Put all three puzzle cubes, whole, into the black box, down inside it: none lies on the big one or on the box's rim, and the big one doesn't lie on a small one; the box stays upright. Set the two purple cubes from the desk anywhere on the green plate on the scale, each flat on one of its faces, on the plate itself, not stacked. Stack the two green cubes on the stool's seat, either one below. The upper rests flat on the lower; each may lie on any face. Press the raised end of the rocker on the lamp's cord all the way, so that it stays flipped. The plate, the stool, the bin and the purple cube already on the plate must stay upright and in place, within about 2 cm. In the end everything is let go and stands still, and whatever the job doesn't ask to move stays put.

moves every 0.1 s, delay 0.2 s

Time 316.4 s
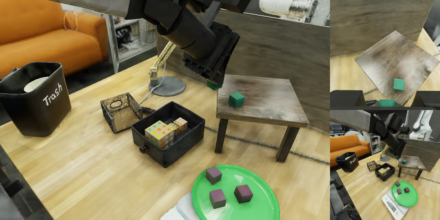C537 R530564360565562543555501416023

R518513496499506500490
R511510496500504500490
R507506495
R507504495
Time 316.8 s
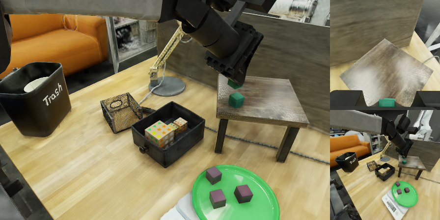C537 R540565361569561538548501412022

R507504495
R507504495
R506504495
R504504497
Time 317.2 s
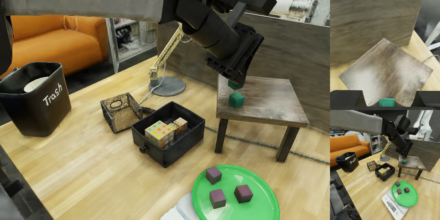C537 R541565361569561538547501412022

R502502499
hold
hold
hold
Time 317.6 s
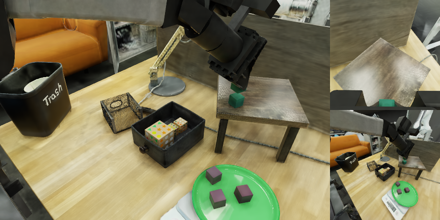C537 R542567360570561536546500411022

hold
R501504501
R501509500
R500514500
R497519498
R494522497498500504490
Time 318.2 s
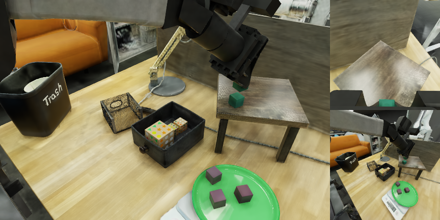C537 R543565361572559537546500411022

R493522496497500505490
R494518496498500504490
R494516496498500504490
R493516496498500504490
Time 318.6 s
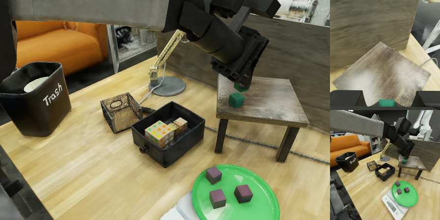C537 R544566361572558537546500411022

R493515496498500504490
R495512497498500503490
R497505498
R498502499
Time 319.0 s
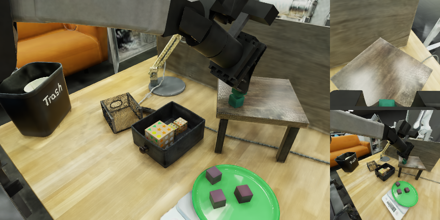C537 R543570360571560536545500411022

R498501499
R500498500
R500498500
R500498500
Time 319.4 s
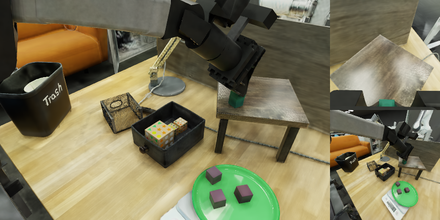C537 R542571360570561536545500411022

R500498500
R500497500
R500498500
R500498500
R500498500
R500498500500500500518
R500498500500500500518
R500497501500500500515
R501496501
R501496501
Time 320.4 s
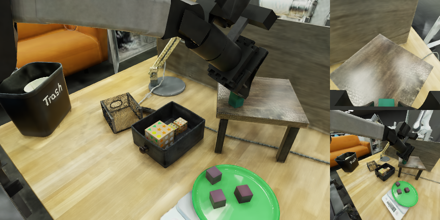C537 R542571360570562536545500411043

R502496501
R502496501
R496477498502500497500
R490458496502500496500
R481456496502499497500
R476455499501499497500
R461475512499496501494
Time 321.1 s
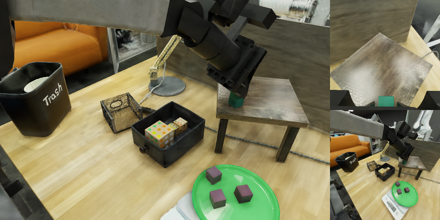C537 R541570359570563535545500411040

R448500523497494506494
R433524539493491513490
R425536547492488516494
R426534547491488516488
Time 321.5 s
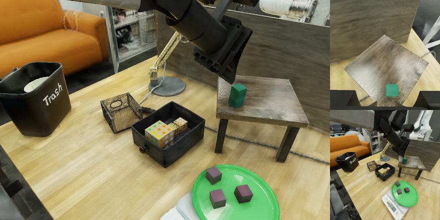C537 R533562359570562536546499411031

R429532544490488516495
R433533543490489515488
R438537546490489513500
R442542546491490512495
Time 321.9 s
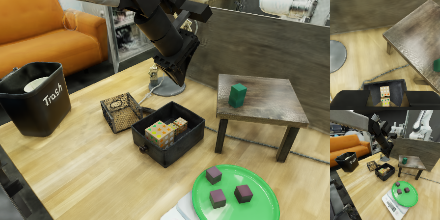C537 R508573374550579536559499419013

R445545544491492511500
R459539535494495508494
R473533527496497505500
R487520515
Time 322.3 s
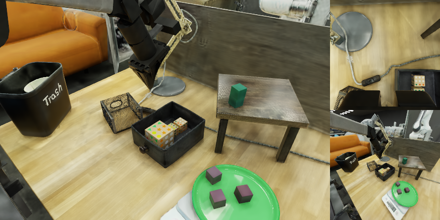C537 R486586390531590531570500429000

R496510507
R499505502
R499504503
R498505502
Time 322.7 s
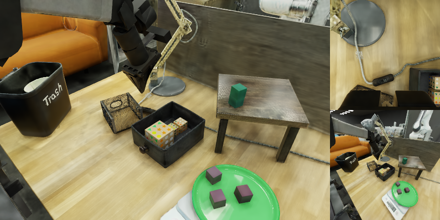C537 R481591395528591529572500431000

R498505502
R498505501
R499505501
R499504500
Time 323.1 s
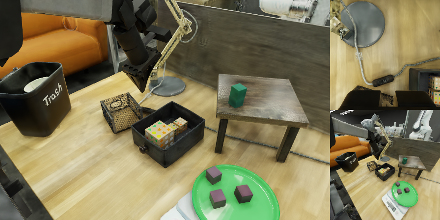C537 R481591395528591529572500430000

R500502500
hold
hold
R503508504
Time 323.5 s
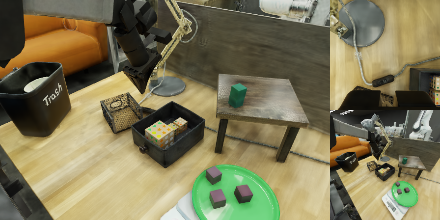C537 R481593395528592529571500430000

R507516509
R510527511
R510534510
R507531507
R506525507
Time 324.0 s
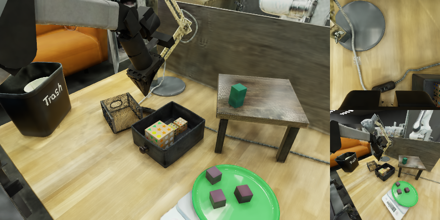C537 R483598398528591529571500430000

R505515506
R505508507
R504503505
R503501503
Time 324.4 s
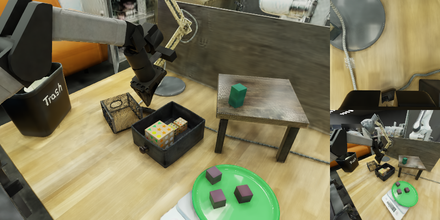C537 R484608399527592528571500430000

R502500503
R502500503
R502500503
R502500502
R501500502
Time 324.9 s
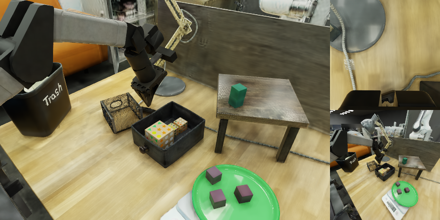C537 R484608400527592528571500430000

hold
hold
hold
R499504499
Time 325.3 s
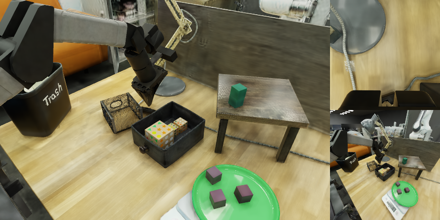C537 R485608400528592529571500430000

R499508498499500501500
R497515494497500502500
R494521492496500503500
R495517493496500503500
R496512494497500503500
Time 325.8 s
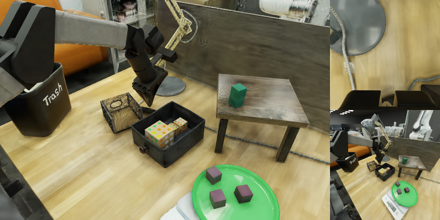C537 R485610400528591529571500430000

R496510494498500503500
R495510494498500502500
R495510493497500503500
R495511493497500503500
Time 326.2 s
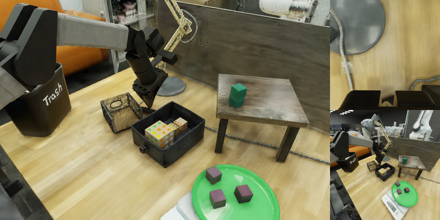C537 R485611400528592529571500430000

R495510493497500503500
R496510494498500502500
R496509494
R496510494498500502500
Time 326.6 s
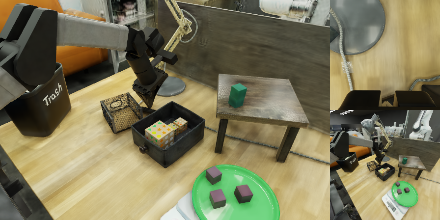C537 R485611400528592528571500430000

R496509494498500502500
R496509494498500502500
R496509494498500502500
R496509494497500502500
R496509494497500502500
R496509494498500502500
R496508494
R498488496499500501500
R500467499500500500500
R502447500502500498500
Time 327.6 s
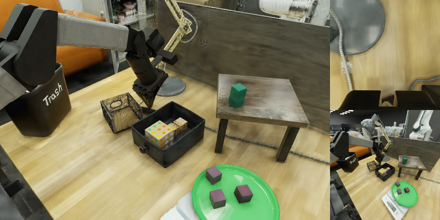C537 R485611400528592528571500430000

R508429507508500494500
R510417500515500487500
R507403487520500482500
R501398463525500476500
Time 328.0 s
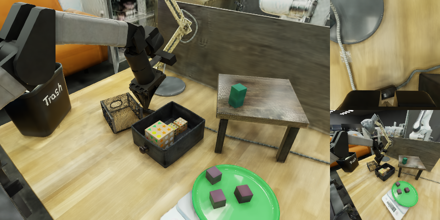C537 R482608396524594523571499430000

R498403447528501472500
R491428430527501472500
R488453423525500473500
R485480425520500478540
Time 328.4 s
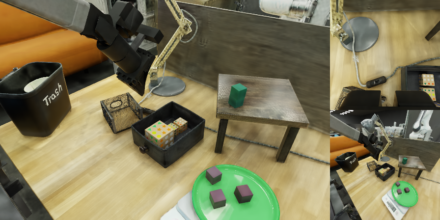C537 R481587385546576547571501429000

R483495432516499481540
R487505456512497486540
R491509475509496489540
R497499493506496492526
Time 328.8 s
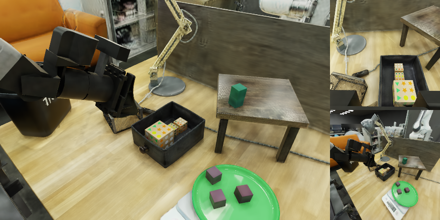C537 R477585360563550559568501426039

R498496499503497496515
R501490501502498497500
R504484503503499495500
R505484503503499495500
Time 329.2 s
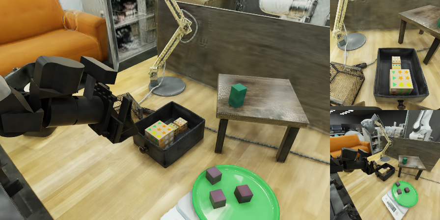C537 R474590355564545562569501428075

R505484503503499496500
R504486502502499497500
R504486502502500497500
R503487503502500497500
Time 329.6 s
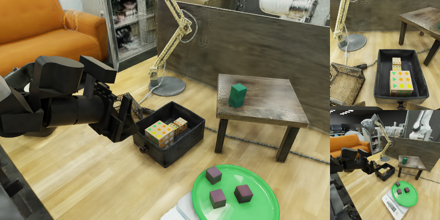C537 R475590355564544563570501429074

R503490502
R502495502
R501497501
R501498501
